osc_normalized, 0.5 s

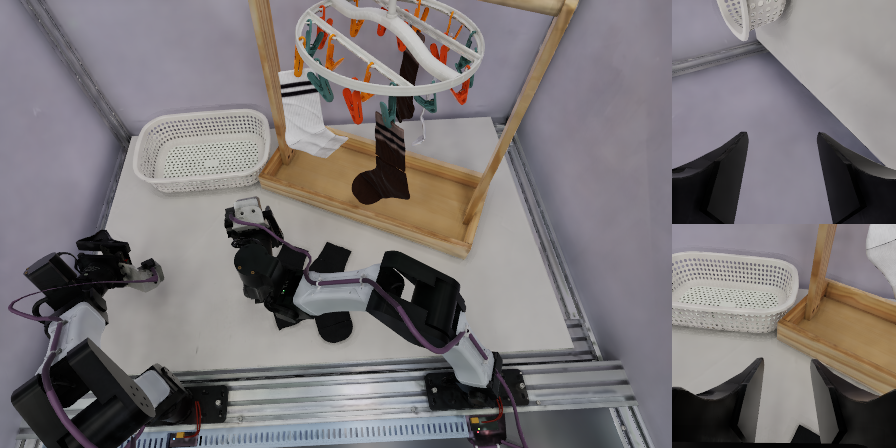R 341 126 194, 99 12 4, 12 -99 8, 39. L 312 458 131, 89 -9 -45, -45 4 -89, 58. Camera -126 -29 888, 52 -1 -85, -5 -100 -2

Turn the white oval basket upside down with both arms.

[0.000, 0.000, 0.000, 0.000, 0.000, 0.000, 0.08, 0.286, 0.008, 0.059, -0.097, 0.202, 0.016, -0.04]
